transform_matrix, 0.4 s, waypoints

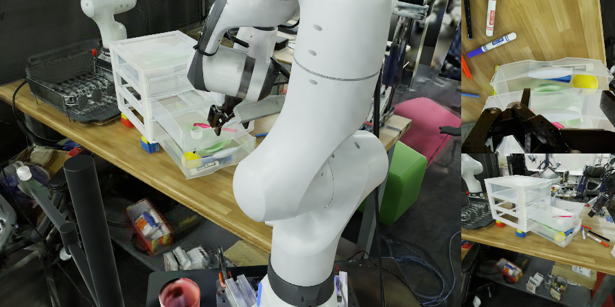R 483 85 216, 33 14 -93, -38 92 1, 75. Camera -531 169 793, 84 -7 -54, -8 -100 0
matrix: -0.863 -0.383 0.328 0.483 -0.356 0.924 0.143 0.085 -0.358 0.007 -0.934 0.216; gripper: 0.075

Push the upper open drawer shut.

matrix: -0.809 -0.466 0.357 0.509 -0.429 0.885 0.184 0.084 -0.402 -0.005 -0.916 0.172; gripper: 0.076
